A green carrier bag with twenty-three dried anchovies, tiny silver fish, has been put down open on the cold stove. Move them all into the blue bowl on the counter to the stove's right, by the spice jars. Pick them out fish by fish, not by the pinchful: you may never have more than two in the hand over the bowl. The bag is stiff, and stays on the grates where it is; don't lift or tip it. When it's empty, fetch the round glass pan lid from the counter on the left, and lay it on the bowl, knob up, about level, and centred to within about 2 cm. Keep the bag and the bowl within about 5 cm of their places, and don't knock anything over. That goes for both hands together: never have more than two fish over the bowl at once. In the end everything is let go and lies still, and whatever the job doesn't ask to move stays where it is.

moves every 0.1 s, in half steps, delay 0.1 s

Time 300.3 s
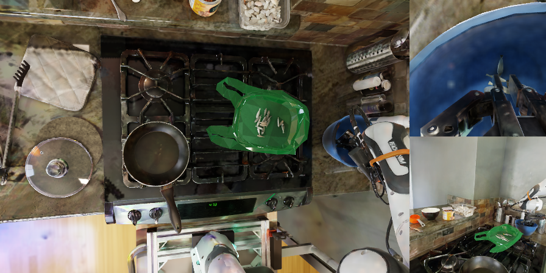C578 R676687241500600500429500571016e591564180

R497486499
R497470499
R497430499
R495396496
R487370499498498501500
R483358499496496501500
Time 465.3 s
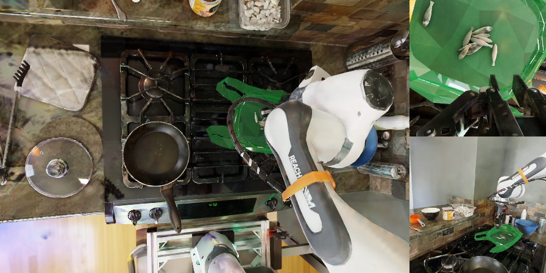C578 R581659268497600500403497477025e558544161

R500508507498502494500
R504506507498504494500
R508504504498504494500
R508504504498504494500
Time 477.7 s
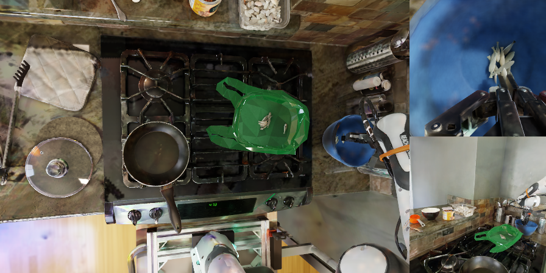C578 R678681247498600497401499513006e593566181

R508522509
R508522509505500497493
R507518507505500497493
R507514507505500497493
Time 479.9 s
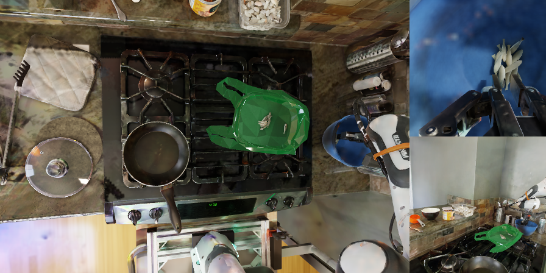C578 R679686248500600500401500513020e595568181

hold
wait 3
R499486498
R500472500
R499432498
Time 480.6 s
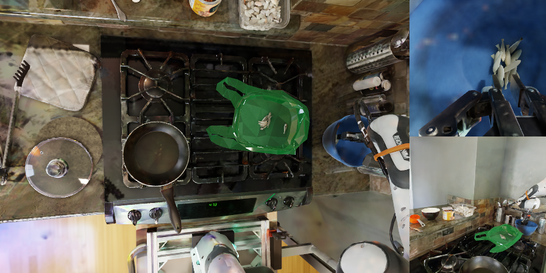C578 R679685248500600501401500513020e594567181

R498396497
R486370497
R480358499496504501500
R466374503493506500500
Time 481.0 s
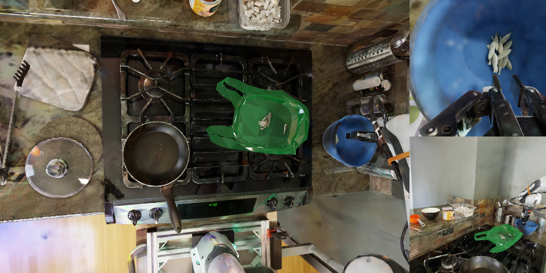C578 R678672249500600503401499514020e591562177

R456398506493508500500
R440428511492508498500
R431448512492508498500
R418470511490508499500
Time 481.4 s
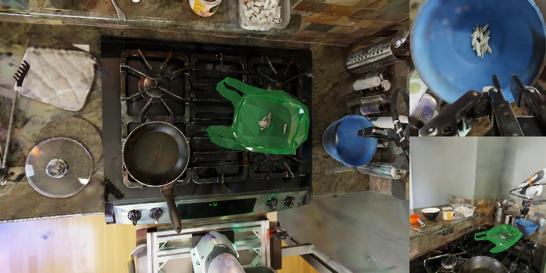C578 R671655252500600503402499518020e585556173

R412482508491508501500
R409490508493510500500
R409496508492510498500
R409498508493510497500
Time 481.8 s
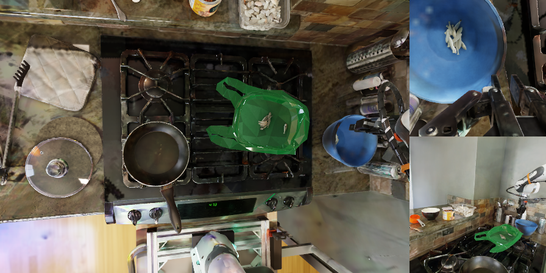C578 R657652256498600502403498523020e579553171

R411498511495508496500
R413500515497508495500
R416500515497508495500
R417500517497510495500
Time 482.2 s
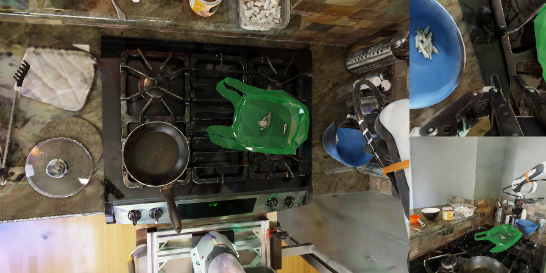C578 R642652260497600501404497528020e574550169

R419500516497510495500
R420500517497510492500
R421500519497510492500
R420502520498510494500
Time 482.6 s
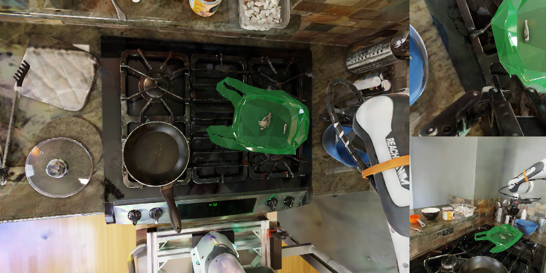C578 R628653263497600500406497533020e569548167

R420502520498508494500
R422506521498508494500
R427510520498508494500
R451508513498506494500
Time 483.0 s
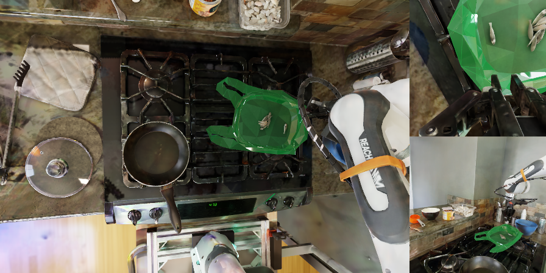C578 R614654267497600500408497538020e566547166

R460514512498506494500
R469516511498506494500
R472516512498506494500
R476514511498504494500
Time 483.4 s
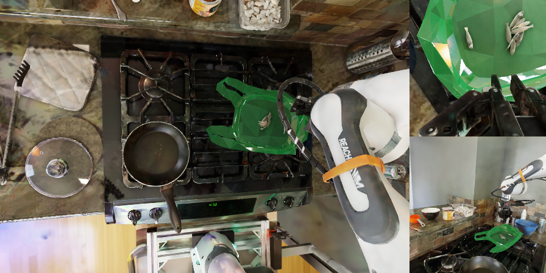C578 R605656269497600500409497542020e564546166

R482514509498502494500
R488514511500500493500
R494514509500500493500
R494514509498500494500
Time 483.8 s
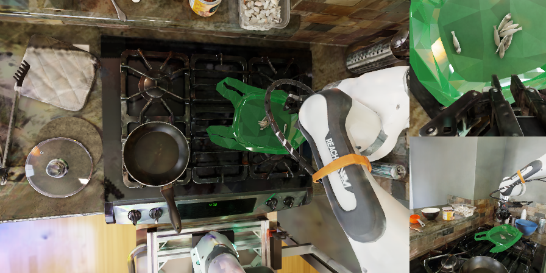C578 R600658270497600500410497543020e563546166

R496512508
R497512509
R496514512
R501512512
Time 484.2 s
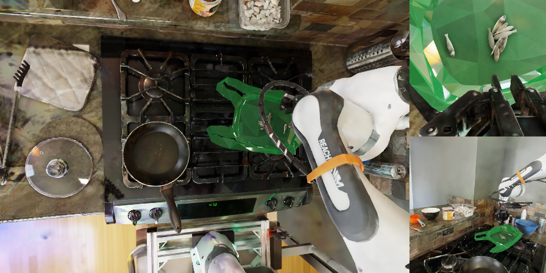C578 R598659271497600500410498544020e563546166

R505510511
R511508509
R513508508
R511506509
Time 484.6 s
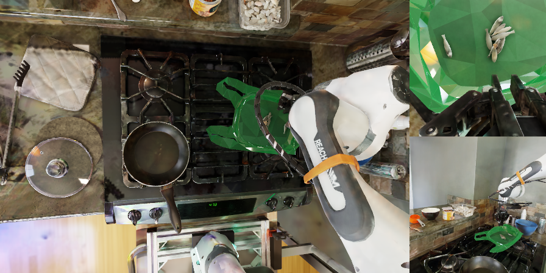C578 R597660271498600500410499543020e562546167

R508504509
R506502508
R503498508
R503498505
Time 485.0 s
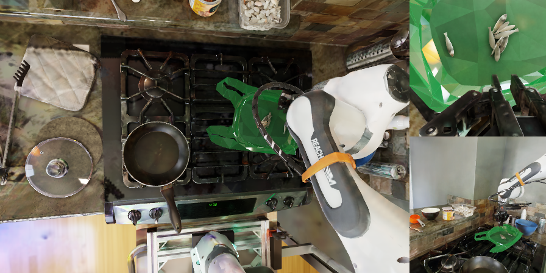C578 R598661271500600499410500543020e563547167

R502498503
hold
hold
hold
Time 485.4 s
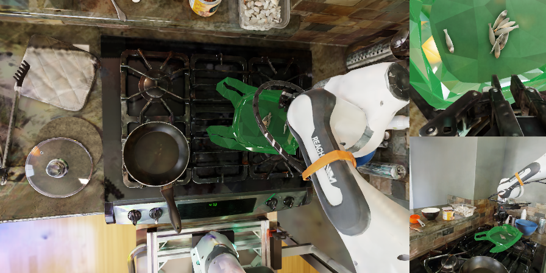C578 R598661272500600500410500543020e563547168

hold
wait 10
R494508492
R488516486500498500500
R485540481
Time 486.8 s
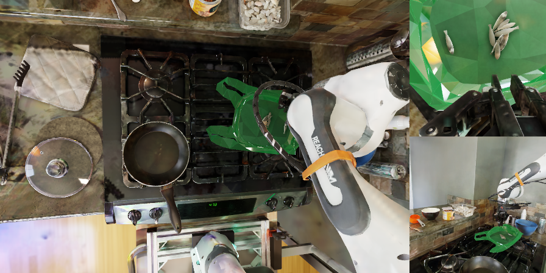C578 R598661272500600499410500543020e563547168

R482556481502496499500
R487558484
R493554493504496499500
R498548497504494499500
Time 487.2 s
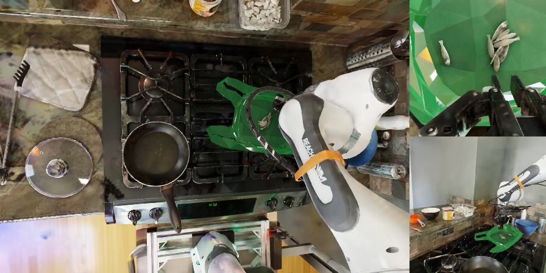C578 R596667269499600497409500542020e563548169

R500532500506496498500
R501530502506496498500
R501528502506496498500
R501528502506496498500
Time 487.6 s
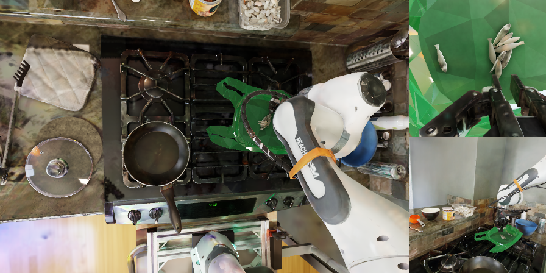C578 R596672269499600497409500542020e563548171

R501526502504496499500
R500520500504496499500
R501514502506496498500
R499510503506496498500
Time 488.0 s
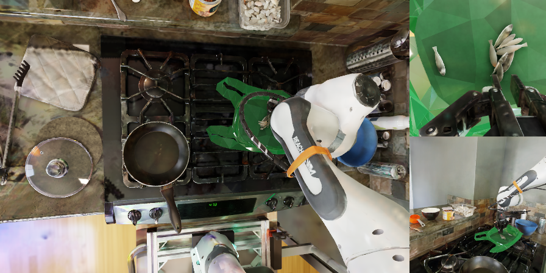C578 R596674269499600497409500542020e564549172

R499506503506496498500
R500510500506496498500
R500514500506496498500
R499516498
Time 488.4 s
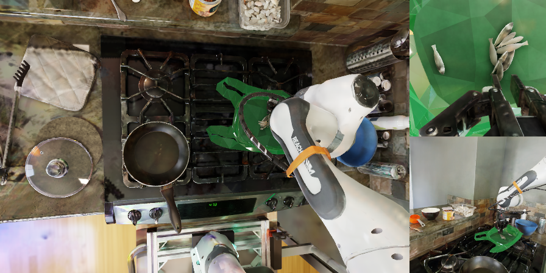C578 R596675269499600498409500542020e564549172

R499516498
R500514500
R500514500
R501510502
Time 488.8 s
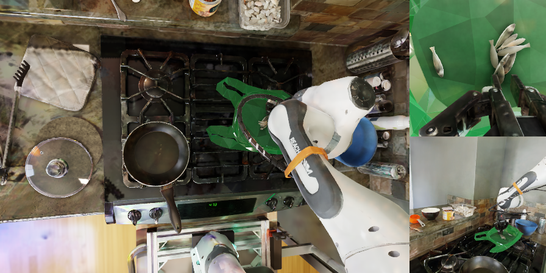C578 R596676269500600498409500542020e564549172

R501508502
R500506500
R500506500
R500506500
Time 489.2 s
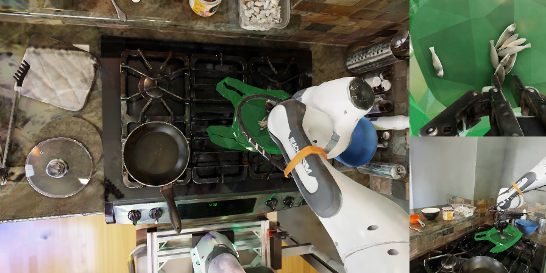C578 R596677269500600499409500541020e564549173

R500506500
R499504498
hold
hold
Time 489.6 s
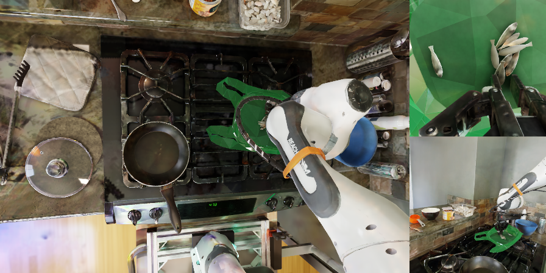C578 R596677269500600500409500540020e564549173

hold
R499500498498500501480
R499500498498500501480
R499500498498500501483
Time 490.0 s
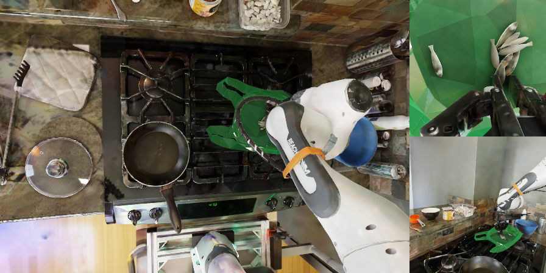C578 R596677269500600500408500540012e564549173

R499500498498500501492
R499500498498500501493
R499500498498500501493
R499500498498500501493
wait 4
R501490497
R502482499
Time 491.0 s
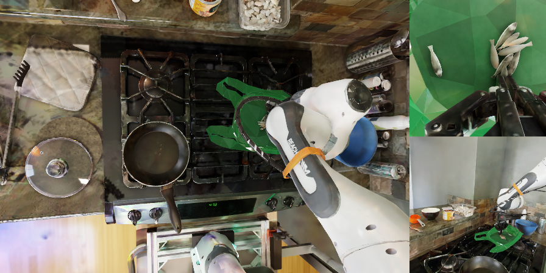C578 R596677269500600500408500540006e564549173

R500458500
R501434502
R511404502
R519382499
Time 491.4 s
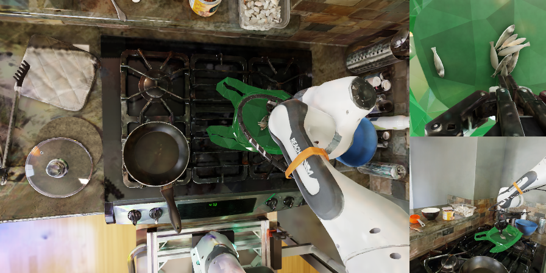C578 R596674268499600498408500540006e564549171

R537378494
R553384489
R542418491
R528452496
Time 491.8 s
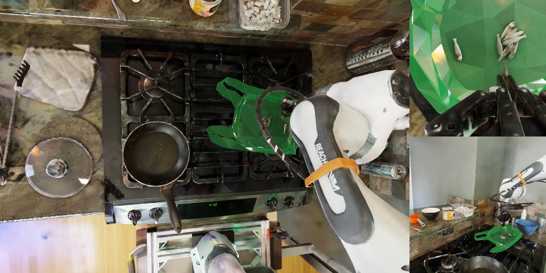C578 R601659267500600498408500540006e563546165

R510476501
R501488504
R499490506
R500490507
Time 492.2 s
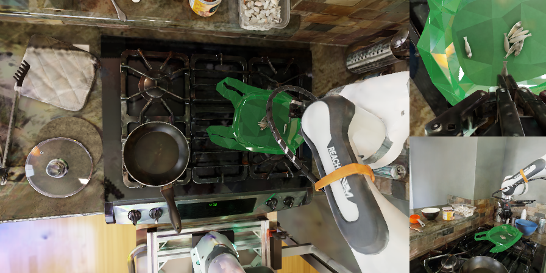C578 R603656266500600498408500540006e562545163

R500490507
R499490506
R498492504
R497496502
hold
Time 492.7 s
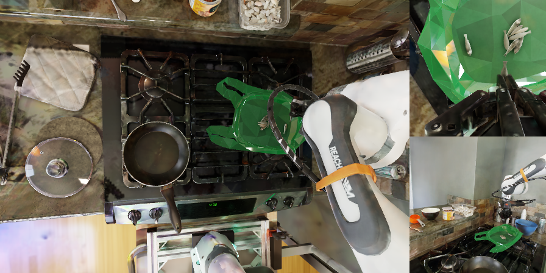C578 R603655267500600499408500540006e562545163

hold
hold
hold
hold
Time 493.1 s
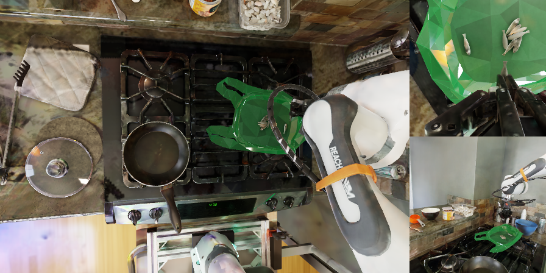C578 R603654267500600499408500540006e562545163

R514498493500502500493
R528498488
R554494480500504500493
R574492474500506500493
R588492473500506500493
R594492471500506500493
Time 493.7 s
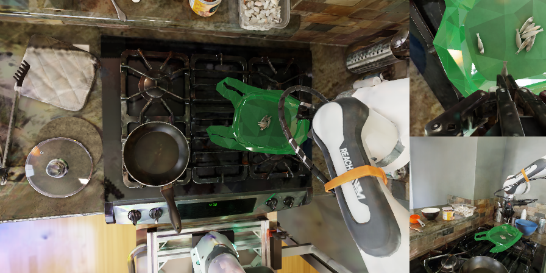C578 R610654264500600500409500542006e563545162

R595494473500506500493
R593498474498506501493
R594502475
R595506480498506501493
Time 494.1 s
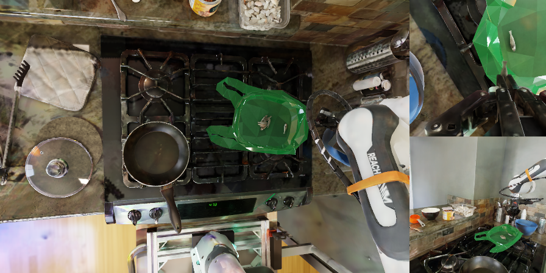C578 R624652259500600500411500545006e566545162

R598508480
R599510482498506501493
R599510482498506501493
R599510482498506501493
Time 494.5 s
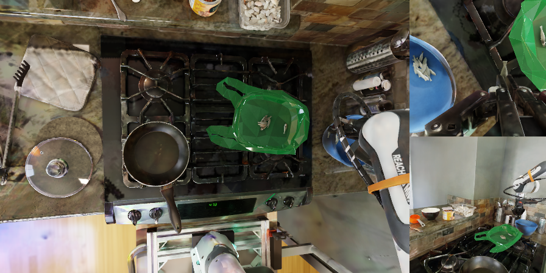C578 R638651254500600500412500547006e569546163

R600510481
R601510483498506501493
R601514483498506501493
R601518483498506501493
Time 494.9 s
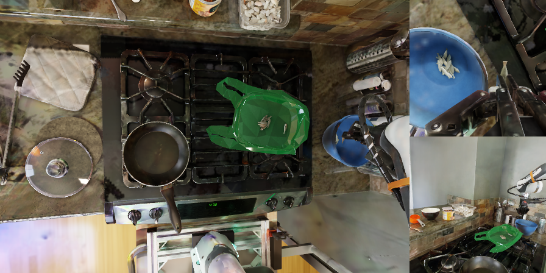C578 R651651249500600501413500550006e573548165

R600530484
R597542483498506501493
R589560486498506501493
R582574489498506501493
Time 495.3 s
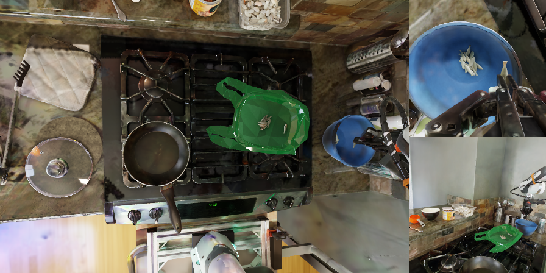C578 R664654245500600500415500552006e579551168

R569590495
R559600502
R546604508
R536598510
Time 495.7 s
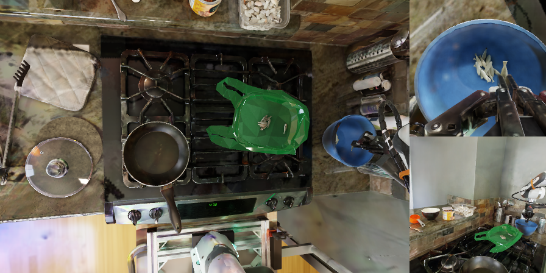C578 R672665242498600499416499554006e584556172

R527582511
R522568512
R519556511
R518548509
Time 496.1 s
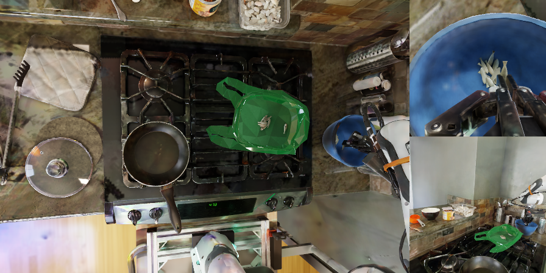C578 R673676242499600498416500554006e588560176

R516544509
R514540507
R513538508
R513536508
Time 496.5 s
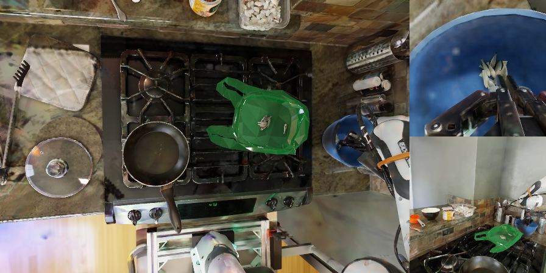C578 R674680242499600498416500554006e589561178

R512536507
R512536507
R512530507
R512526507
